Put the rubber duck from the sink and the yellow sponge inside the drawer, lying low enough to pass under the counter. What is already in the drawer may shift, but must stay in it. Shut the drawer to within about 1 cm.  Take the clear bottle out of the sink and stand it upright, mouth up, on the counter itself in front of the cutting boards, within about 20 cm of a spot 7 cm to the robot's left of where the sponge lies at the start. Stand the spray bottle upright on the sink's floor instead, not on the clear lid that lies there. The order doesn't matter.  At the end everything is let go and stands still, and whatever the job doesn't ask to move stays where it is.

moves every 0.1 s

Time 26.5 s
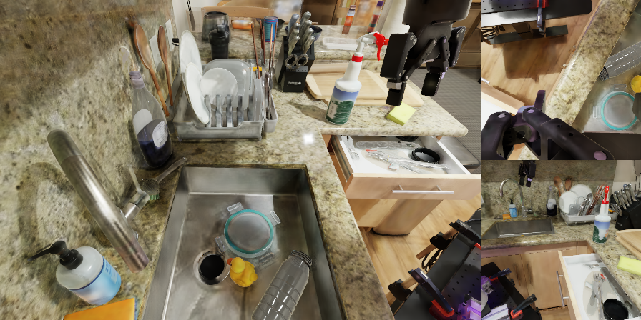C544 R574554335509596473410496456088e660480278

R494507498500499500493
R489514496500498500493
R476528492501496500494
R466541489501494500500
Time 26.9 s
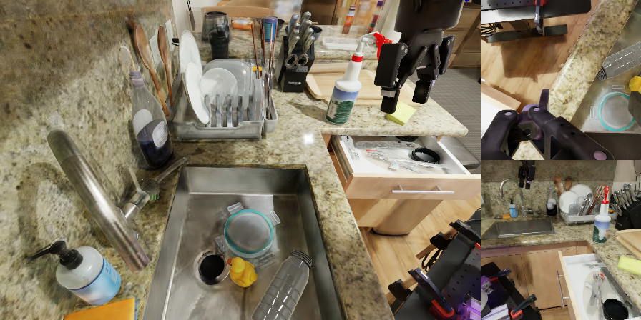C544 R571558334509596474411496454081e658481279

R455554485502493500500
R447563482502492500500
R443567482502492500500
R442568482503491499500
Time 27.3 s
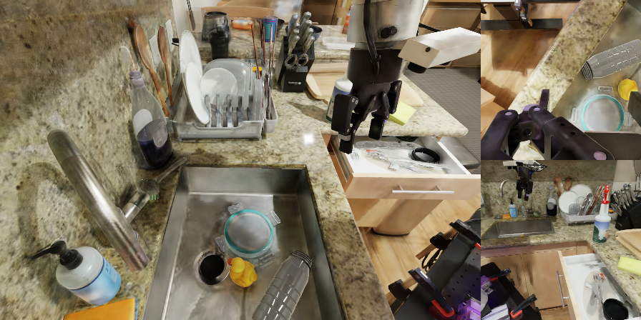C544 R555575328510596476416495446081e649482286

R441567484503491499500
R439565484503491499500
R436563485503491500500
R435563486503491500500
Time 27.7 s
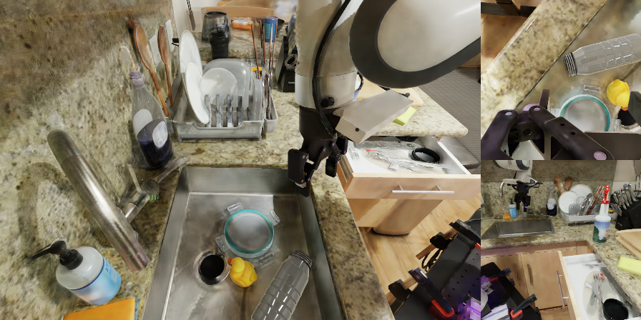C544 R538595321513597480422497437081e635488294

R435565487502492500500
R436567487502492500500
R437570488502492500500
R439572488502491500500
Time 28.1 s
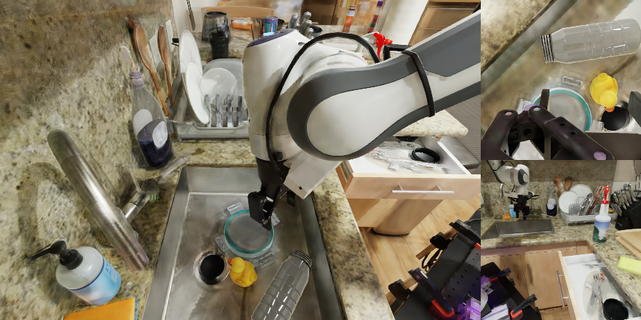C544 R522615316515597483429498429081e618499302

R442574489502491500500
R444575490503492500500
R452568494503493500500
R459561497503494500500
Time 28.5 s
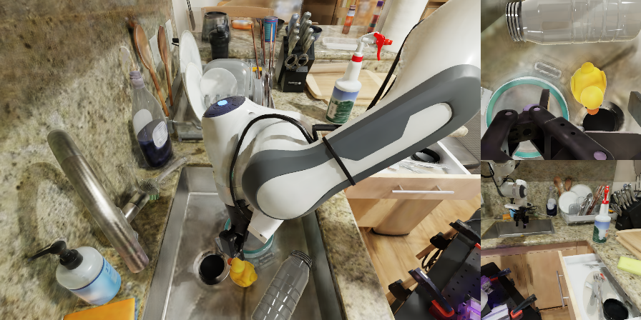C544 R508636311516598486436499423081e603515305

R469544500502496501500
R477531503502497501500
R485516506
R490506507
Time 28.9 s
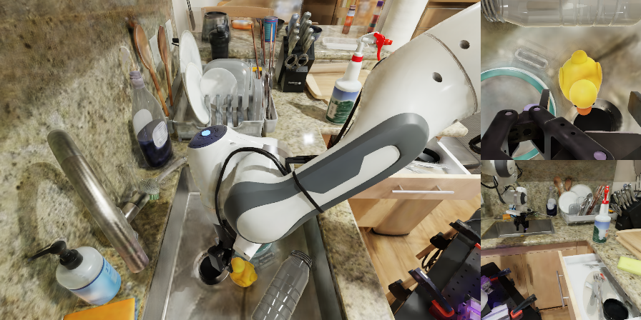C544 R502646309516598486438499421081e597525306

R494501507
R497499506
R499500505
R500501505
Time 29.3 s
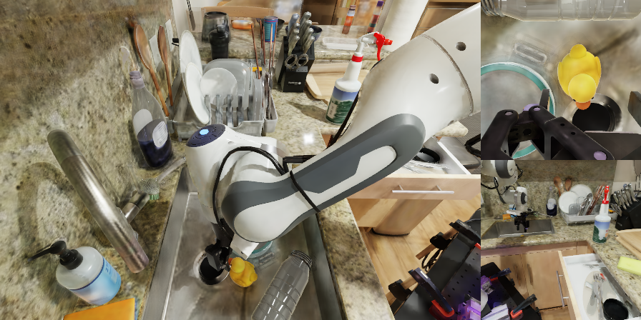C544 R501646310515598487438499421081e597526306

R501501504
R501501503
hold
hold
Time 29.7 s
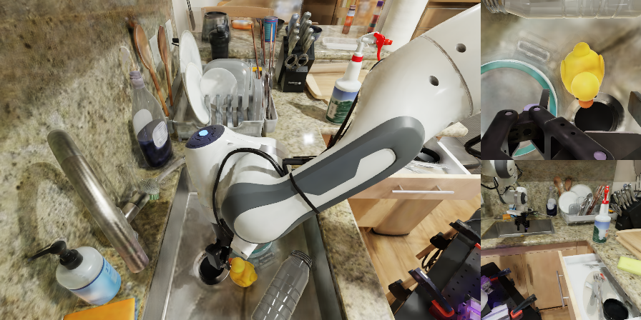C544 R501646311516598488439500421081e596526305

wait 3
R501509497500497500500
R501518494500494500500
R503537492500494500500
R505552490500495500500
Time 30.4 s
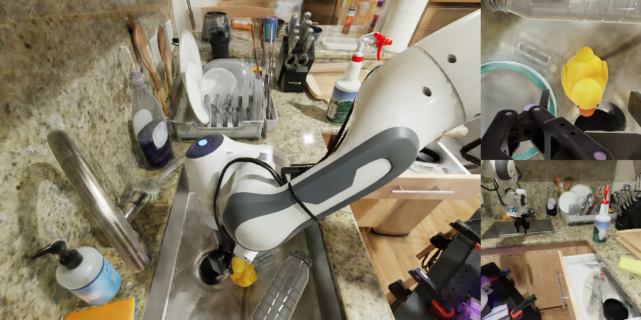C544 R503651310518598489443501418081e595528305

R504555492
R503552494
R501539496
R498527498
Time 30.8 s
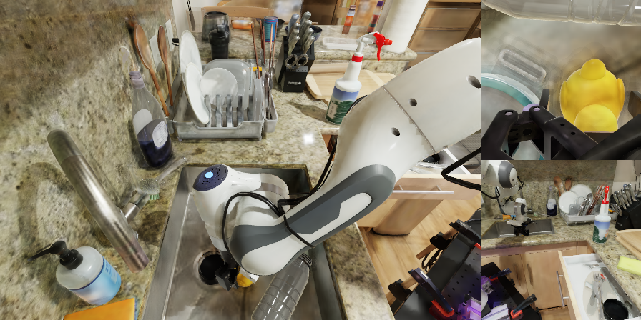C544 R505667308519598489445502417081e592535305

R496513500
R495505500
R495500500
R495499500
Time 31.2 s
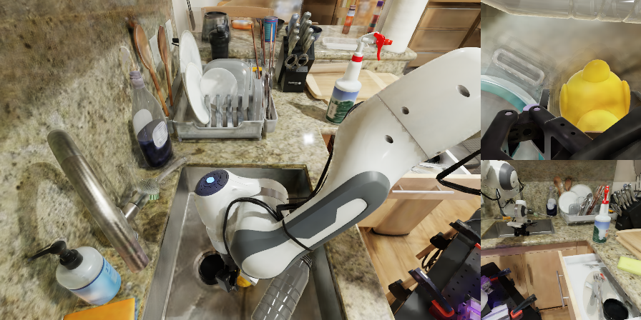C544 R505669308519598489445501417081e591537305

R496500500
R496500500
R498500500
hold
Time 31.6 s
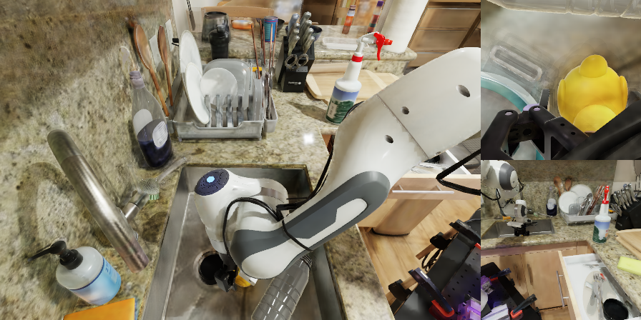C544 R504669308517598489445501417081e591537305

hold
hold
R502501499
R502501499
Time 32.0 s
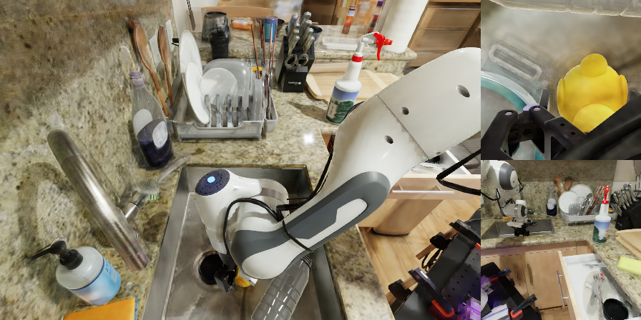C544 R504669308517598489445500417081e591537305

hold
hold
hold
hold
R500498500500501500460
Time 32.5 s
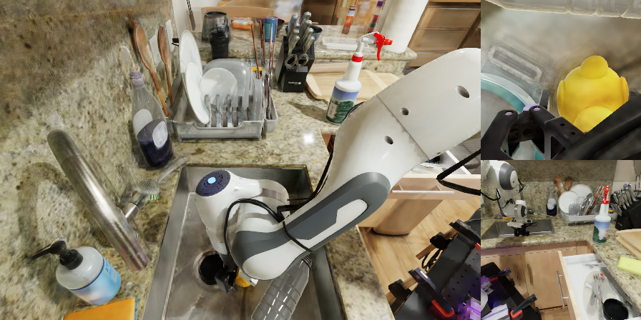C544 R504669308517598489445500417080e591537305

R500498500500501500460
R500498500500501500460
R501498500500501500460
R501498500500501500460
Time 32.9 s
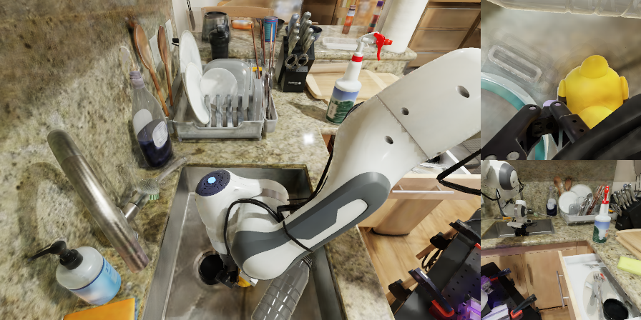C544 R504669308517598489445500417051e591537305

R501498500500501500460
R501498500500501500460
R501498500500501500460
R502490501500500500460
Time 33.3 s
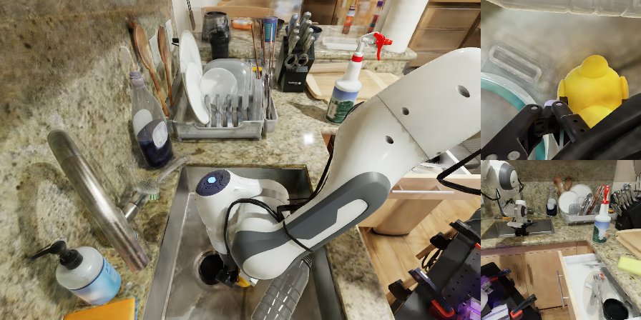C544 R504669308517598489445500417050e592537305

R503481501
R506461503
R510443505500501500490
R522429509499504499490
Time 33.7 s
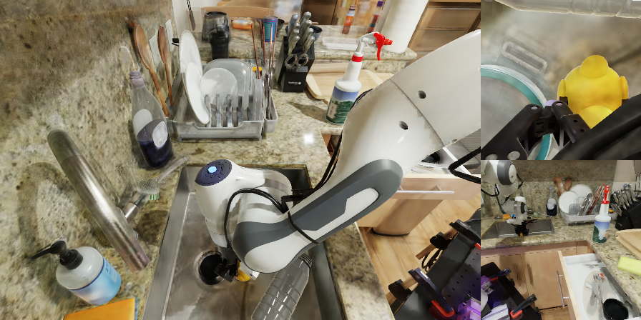C544 R503660310515598491444501417050e594530305

R533420513498506498490
R549419519498510498490
R560422525498512498490
R570430530498514498490
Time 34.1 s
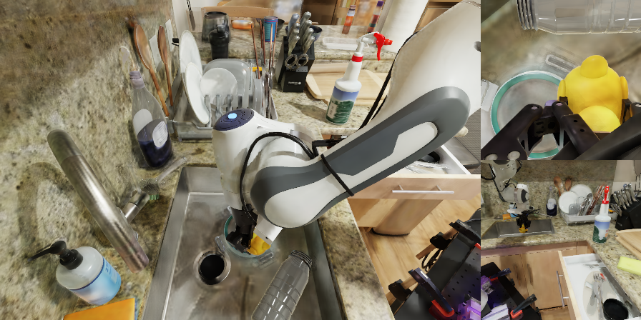C544 R513638318514598489436501423049e606513306

R576437533498515498490
R580447536498515498490
R581453537498514499490
R582462540498513499490
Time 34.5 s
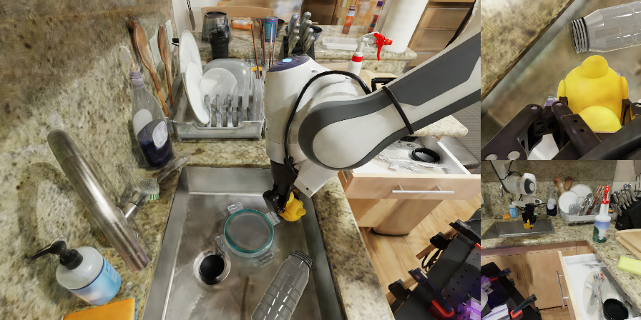C544 R535624332513598487423501436049e622497305

R581467542498513500490
R579473544498512500490
R577478544499512501490
R575483545499511501490
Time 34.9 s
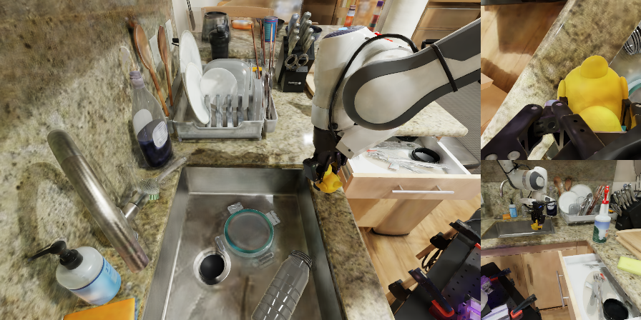C544 R560617347512598484414503449049e636489301

R573487546499511502490
R570491547499510502490
R569494548499510503490
R567498549499510503490
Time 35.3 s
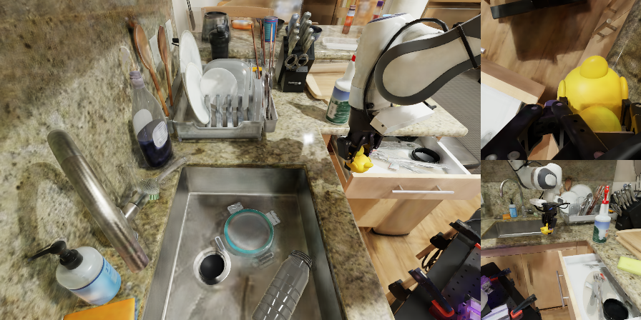C544 R585616363510598482408503462049e645486300

R567501549500511503490
R566506549500511503490
R566509548500511503490
R566515547500511503490
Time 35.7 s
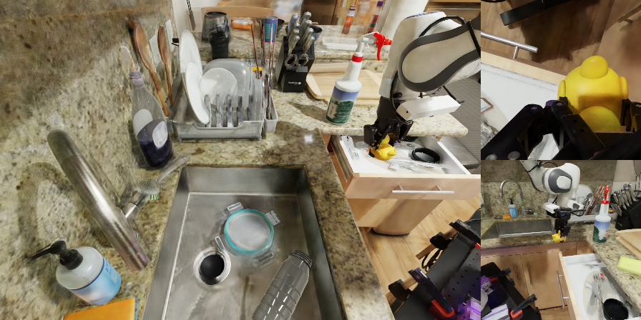C544 R609618377507598481403503477049e650485303

R566520547500511503490
R565530545500511502490
R565538543499511502490
R560546537499510502490
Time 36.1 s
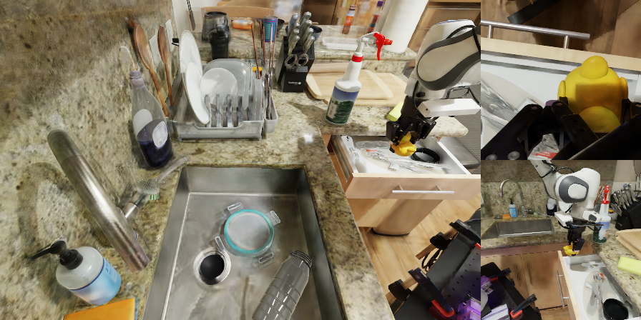C544 R632626387503598481400502492049e653487309

R555551533499509502490
R541554527500507501490
R528555523500504501490
R512557519
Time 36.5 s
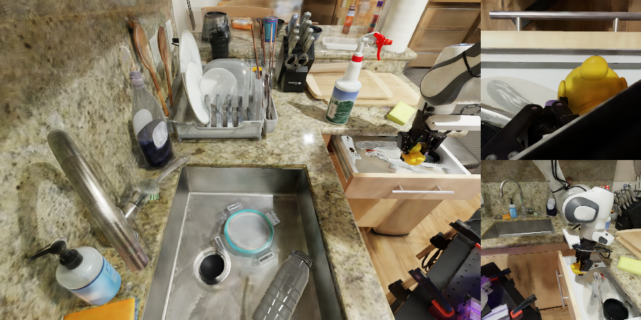C544 R648641391501598481400502503049e654493320

R502559517
R495550517
R492542516499497502490
R491531517499497502490
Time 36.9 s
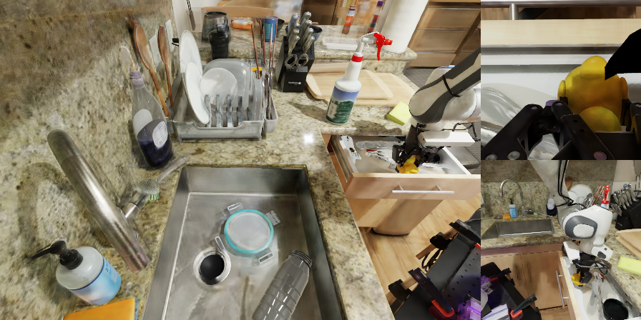C544 R650654391502598480400503504049e652499329

R491524517500497503490
R491516516500497503490
R491511515500497503490
R491507514500497503490
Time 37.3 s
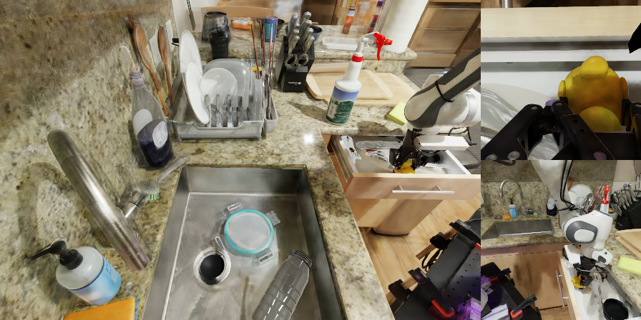C544 R650658392502598480400503505049e651502332

R490505513500497503490
R490505513500497503490
R491505512500496503490
R493505510500497502490
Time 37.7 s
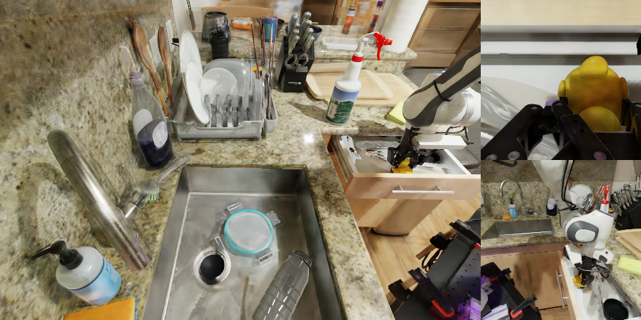C544 R648658394501598481400501503049e651502333

R496505507
R498503503
hold
hold
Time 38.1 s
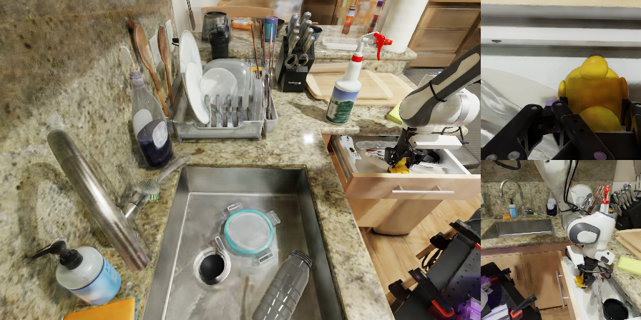C544 R648660396500598481400500501049e651504334

R500498498
R500497497
R500498497
R500497498
R500497498
R500497498
R500497499
R500497499
R500497499
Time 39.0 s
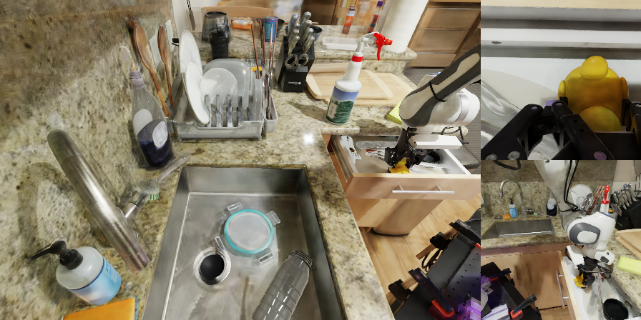C544 R647660395500598480400500501049e651504334

R500498499
R500498499
hold
hold
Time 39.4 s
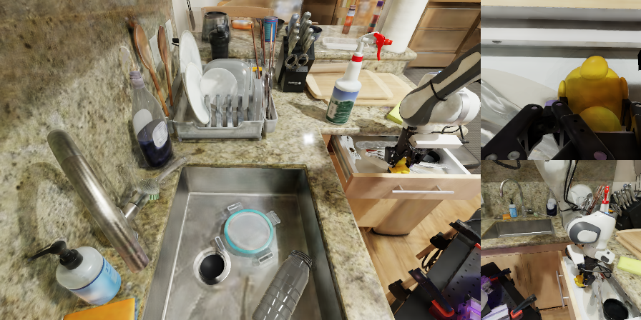C544 R647659395500598480400500501049e651504334

R501500498
R501501498
hold
hold
hold
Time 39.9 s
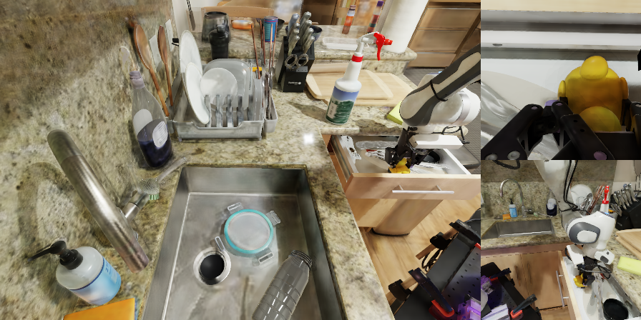C544 R647659395500598480400500501049e651504334

hold
hold
R500500501500500500534
R500500501500500500534
R500500501500500500534
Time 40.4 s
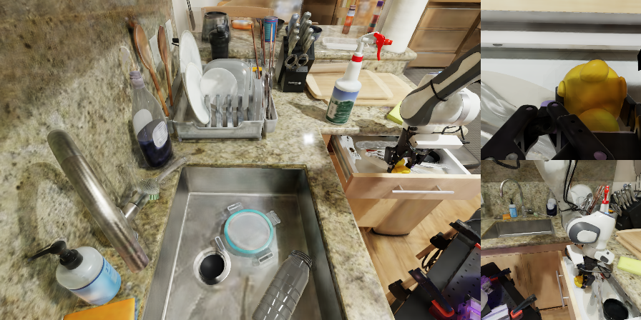C544 R647659395500598480400500502060e651504334

R500499501500500500527
R500491503500500500519
R500483504500500500510
R501463508
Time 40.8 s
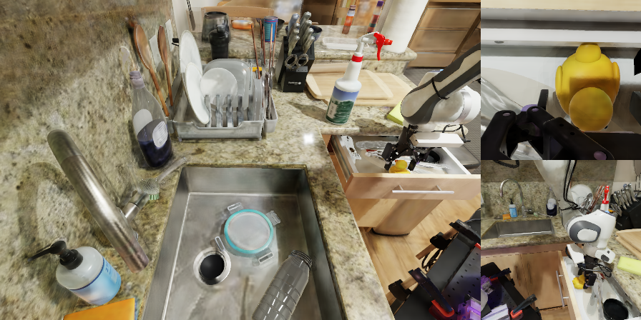C544 R647657396500598480400500502083e651502332

R501446510500501500500
R503427518500508499500
R506415524501515498500
R511415537501522498500
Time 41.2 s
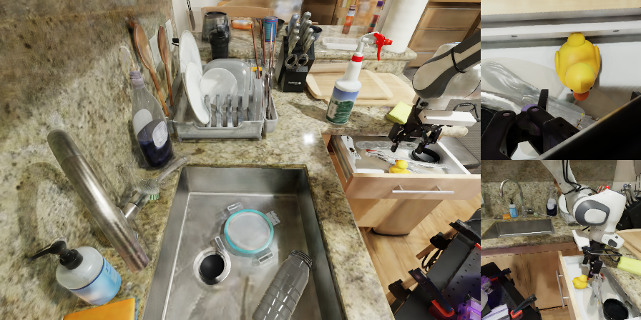C544 R648637401497598482401499511083e654495324

R516419547501527497500
R521437562500529497500
R524454574499530497500
R525472584499530498500
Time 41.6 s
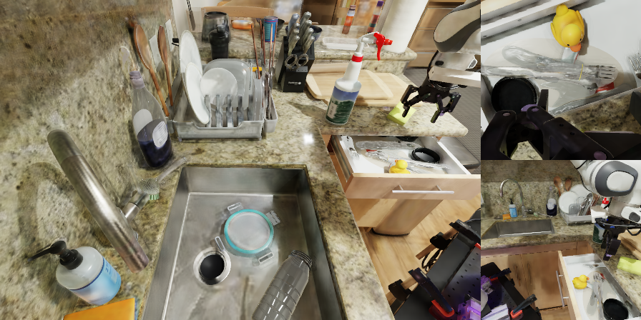C544 R654614417492599486408499540083e657493321

R526485592498530499500
R523494587497526499500
R519498581497523498500
R513501563497517498500
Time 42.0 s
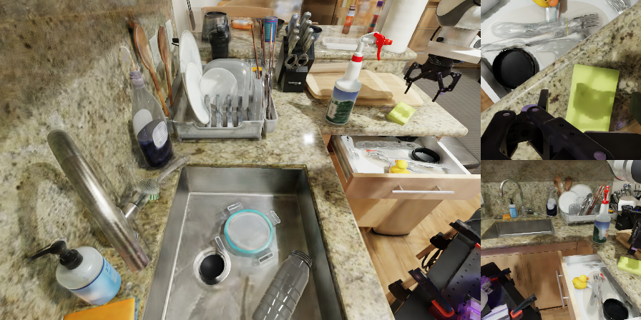C544 R662606438489599489422498562083e658501332

R507501549497512498500
R502505532497507499500
R500507520498504499500
R500510513
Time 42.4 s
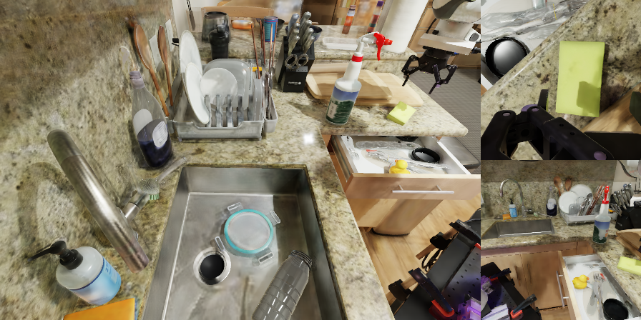C544 R663604446489599489427499568083e659507338

R500510508
R500510506
R500510506
R500510506
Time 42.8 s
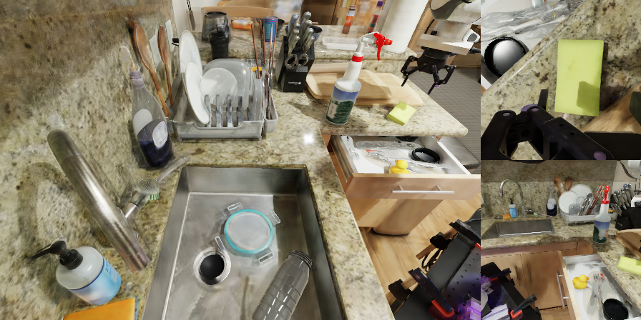C544 R663605447489599488427500569083e658508340

R500508505
R500504503
hold
R499497499
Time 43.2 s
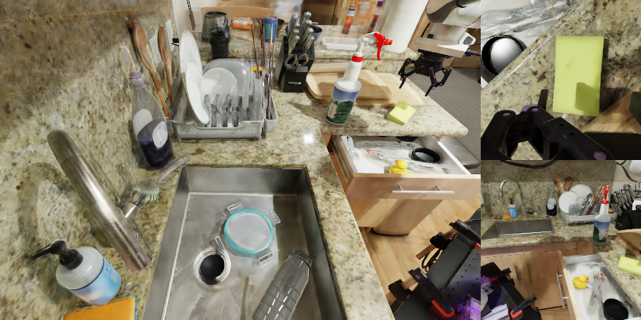C544 R663608449489599487427501569083e658511342

R499497498
R499497498
R500498497
R500498497
R500498497
R499498497
R499499497
R499499497
R499499497
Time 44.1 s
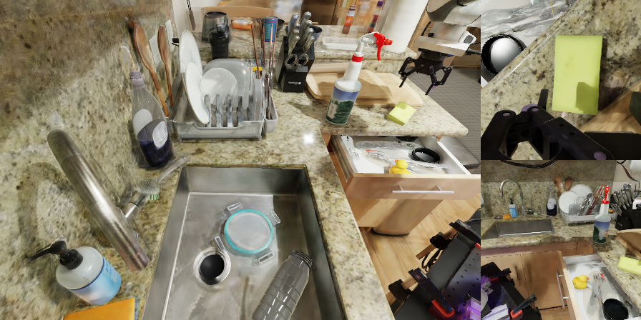C544 R663607449489599487427501569083e658510341

R499500497
R499500497
R499501498
hold
